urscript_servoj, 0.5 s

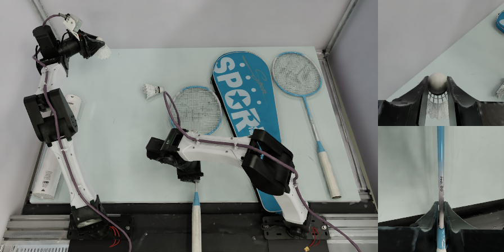R joints 67 118 90 -70 17 66, 150 3 47, 22 -24 -95, 1 -97 25, 7. L joints 18 139 118 9 63 13, 632 356 198, 70 -71 -9, -71 -70 -5, 23. Camera -183 3 947, 51 2 -86, 0 -100 -2
servoj([1.1676, 2.0682, 1.5754, -1.2232, 0.2951, 1.1542]) # right
rq_move(235) # right
servoj([0.3180, 2.4243, 2.0562, 0.1643, 1.0994, 0.2311]) # left
rq_move(188) # left

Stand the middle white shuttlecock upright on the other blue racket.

rq_move(255) # right
servoj([0.3158, 2.4185, 2.0572, 0.1567, 1.0852, 0.2310]) # left
rq_move(220) # left
